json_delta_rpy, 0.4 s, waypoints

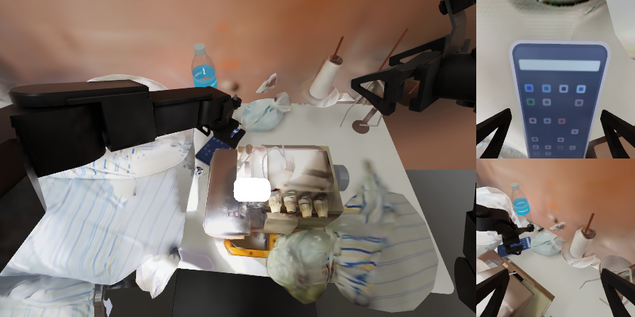R 519 -212 337, 71 50 -50, 57 -82 0, 99. L 601 80 16, 0 -1 -100, -54 -84 1, 99. Base. Camera 215 25 577, 49 0 -87, 0 -100 0

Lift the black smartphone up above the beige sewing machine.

{"right": {"position": {"x": 0.1, "y": -0.2, "z": 0.0}, "rotation": {"roll": 0.0, "pitch": 0.0, "yaw": -0.1}, "grip": 1.00}, "left": {"position": {"x": -0.5, "y": -0.5, "z": -0.4}, "grip": 0.60}, "base": {"forward": 0.0, "left": 0.1, "turn_left": 0.0}}
